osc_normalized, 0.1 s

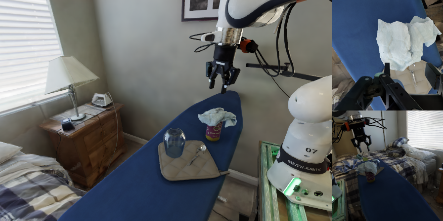R 306 -53 233, 7 -2 -100, -86 51 -7, 56. Camera 206 586 435, 42 -80 -43, -89 -45 -2

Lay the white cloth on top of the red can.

[0.000, 0.000, 0.000, 0.000, 0.000, 0.000, -0.28]
